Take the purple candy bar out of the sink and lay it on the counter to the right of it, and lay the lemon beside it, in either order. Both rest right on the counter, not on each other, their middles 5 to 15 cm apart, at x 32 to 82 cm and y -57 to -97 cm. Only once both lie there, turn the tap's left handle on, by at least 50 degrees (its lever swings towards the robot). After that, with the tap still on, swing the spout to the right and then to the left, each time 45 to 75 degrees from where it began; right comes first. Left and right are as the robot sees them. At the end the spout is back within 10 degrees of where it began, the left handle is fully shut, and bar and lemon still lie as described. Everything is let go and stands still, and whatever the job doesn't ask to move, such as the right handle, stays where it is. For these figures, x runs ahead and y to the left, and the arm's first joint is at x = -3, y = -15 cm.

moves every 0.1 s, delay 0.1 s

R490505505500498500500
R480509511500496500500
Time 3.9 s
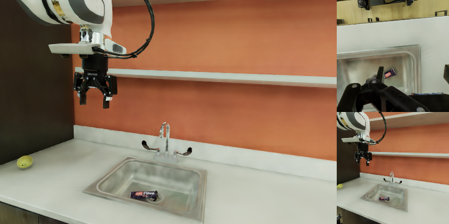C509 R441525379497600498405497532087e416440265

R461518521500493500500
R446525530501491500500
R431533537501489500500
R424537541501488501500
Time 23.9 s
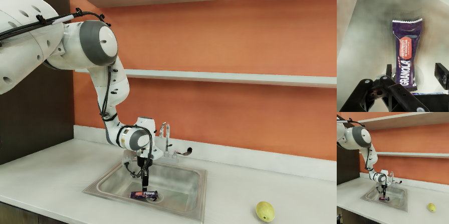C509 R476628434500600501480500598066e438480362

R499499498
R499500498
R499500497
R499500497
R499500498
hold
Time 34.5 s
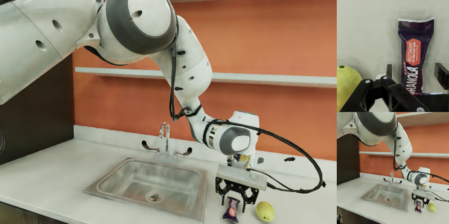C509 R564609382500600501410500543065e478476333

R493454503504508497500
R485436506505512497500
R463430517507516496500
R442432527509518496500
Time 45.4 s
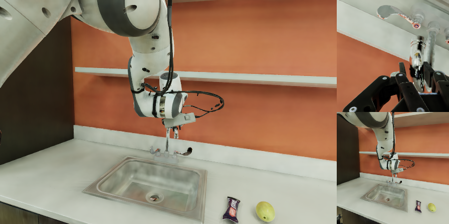C509 R516560466516575564406532485031e471465330

R510506518500484487500
R505505513500488490500
R503503508500493493500
R502502504500496495500
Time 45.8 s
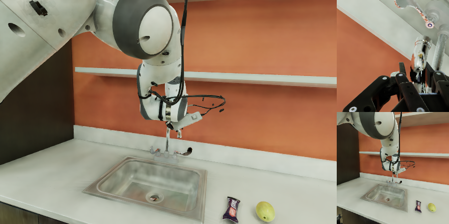C509 R518561470514574566413541473031e476471330

R500501500499498497500
R498501497
R493500492498503500500
R488499486497506501500
R479498479496512505500
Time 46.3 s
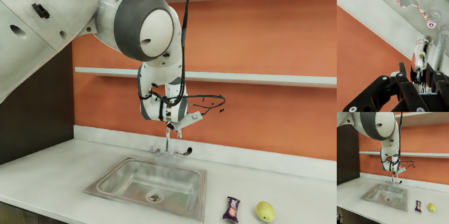C509 R517561470514574566413541473031e475470331

R471496473495518508500
R461493471496525512500
R452492470498530515500
R443491477501536519500
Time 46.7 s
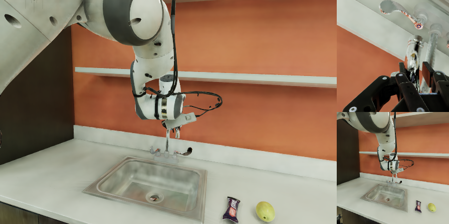C509 R511562466518578560405530490031e466464333

R437491484504540521500
R436492498508543523500
R438493509512545523500
R448494521516546523500
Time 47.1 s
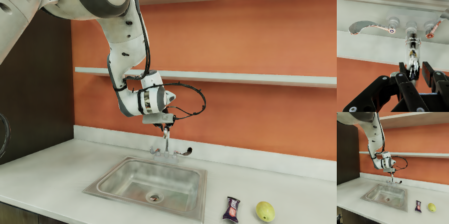C509 R495561465525581554405509531031e448457339

R457496529518546523500
R471498534519543521500
R482500539520540519500
R493502540519535516500
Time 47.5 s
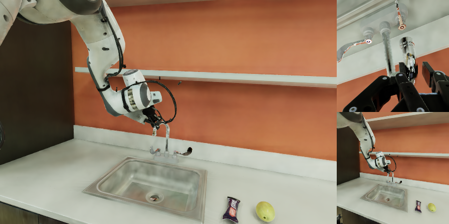C509 R484560473531579553429482568031e433458346

R499504540518530513500
R504504534516524510500
R506503527514519508500
R506501520511513506500
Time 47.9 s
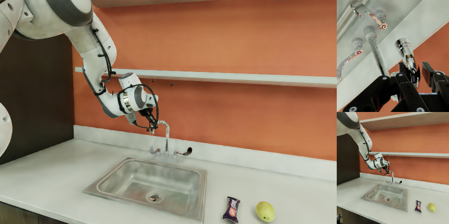C509 R484562481536576554453465581031e426463352

R504498514508509504500
R502496510506506502500
R501495508505503501500
R499495503503501500500
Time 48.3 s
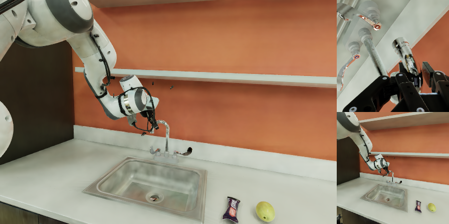C509 R486563483537576554460460582031e425465355

R499494499
R498493488500495499500
R498492478497491499500
R501491465493483496500
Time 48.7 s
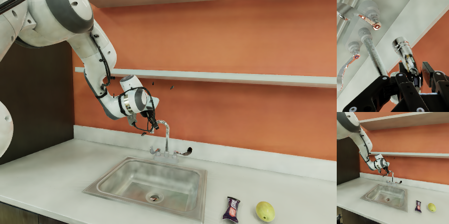C509 R486563482536576554458461582031e427464353

R504488455491477493500
R511486450489470488500
R517486447488466485500
R523487453489464482500
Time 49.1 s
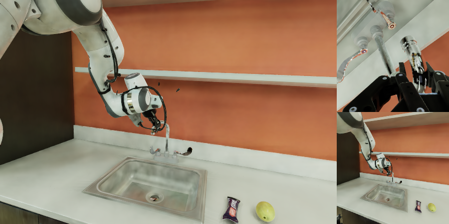C509 R488563473528579554435474572031e436459347

R525489460490464481500
R522492472491466480500
R517494483492467480500
R508495490494477486500
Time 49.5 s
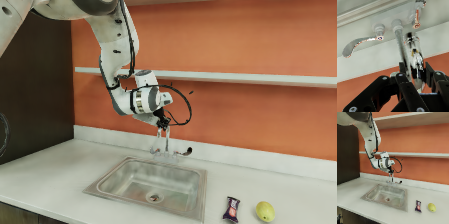C509 R497561465524580555412494546031e447456339

R502497493497487491500
R499498494498494495500
R499499494499496497500
R499499494499497497500
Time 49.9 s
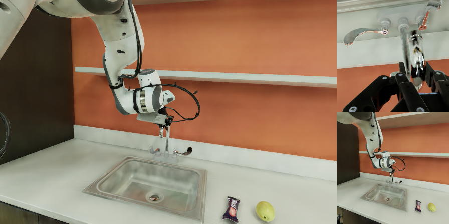C509 R497560465523580556407500537031e450456337

R499499494499498498500
R499500495
R499499495
R499498496
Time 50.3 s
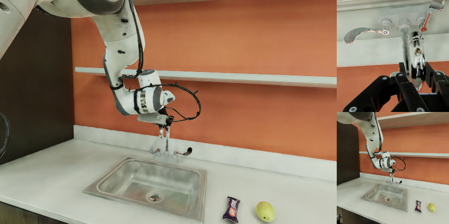C509 R497560465523580555406503535031e450456337

R499498496
R499498497
R500498498
hold
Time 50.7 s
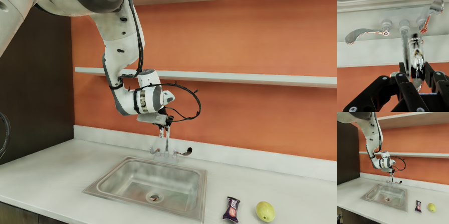C509 R497560463523580555406503535031e450455336

hold
hold
hold
hold
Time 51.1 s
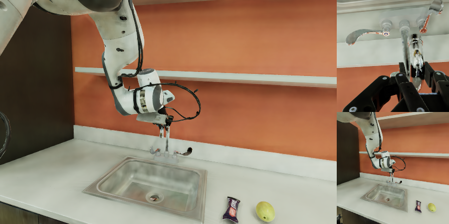C509 R497560463523580555407502536031e449455336

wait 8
R495500491501501500506
R490500481501501500506
R479503460501502501517
R468505444500503501512
R466515449497505500515
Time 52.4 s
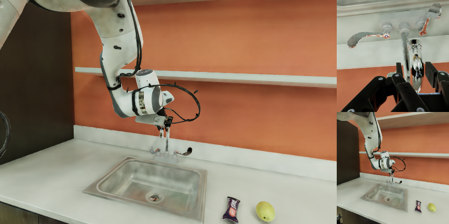C509 R495561457523579557407501537048e446453335

R468518461496507499507
R472514477497508497506
R479506490499506496500
R479515493497507495500
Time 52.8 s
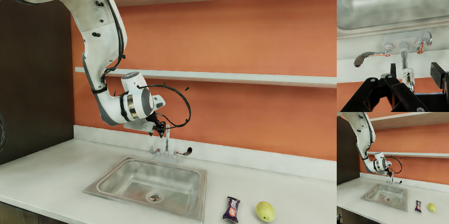C509 R487566447529580552410504543055e434449335

R479518494497510492500
R479535502495514488500
R483530509496512488500
R483539520495516484500
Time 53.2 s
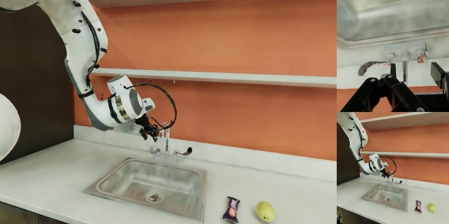C509 R480572444538581545415511552055e417453341

R496541534495510486505
R507542547496504487505
R517536551498499490500
R524532548498498493500
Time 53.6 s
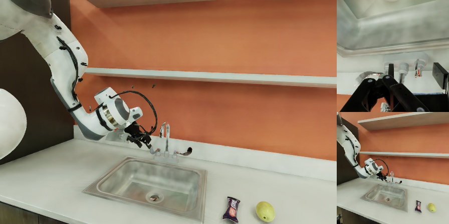C509 R477584451549578539420522556061e403465352

R522527542499498495500
R517522538499498496500
R505515530500501498463
R495510524501505501463
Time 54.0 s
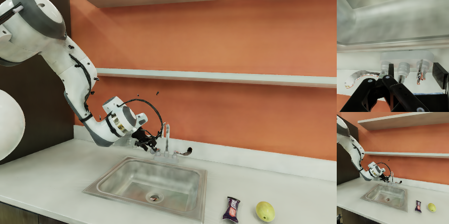C509 R483590459551577539421524556057e405474359

R486507521504511504466
R480505520506516506475
R476504522509521508485
R473504524510524509494
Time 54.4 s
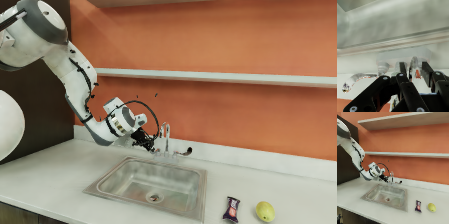C509 R481591463552577537428516567023e404476361

R472505530512528510500
R472506535513530511500
R475506540514532511500
R478506543515532511500
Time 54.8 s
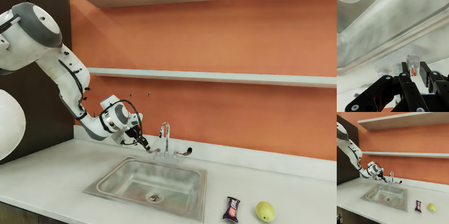C509 R474590469553579531451499587024e400480362

R483507544515532510500
R487507543515531509500
R491508541514528508500
R493509538513525507500
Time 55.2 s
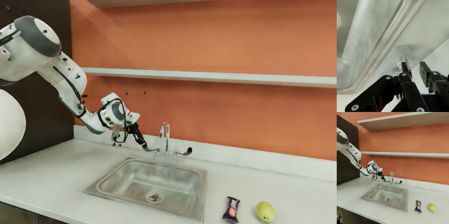C509 R471590479553581525483481597024e399487365

R495509533510520506500
R495509528508516505500
R494509521505510503500
R492509516503505502500
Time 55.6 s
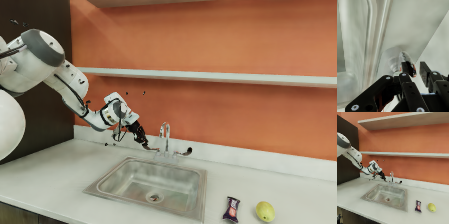C509 R473590485554581523503471596024e400493367

R490509512
R489508511
R489508511
R489508511
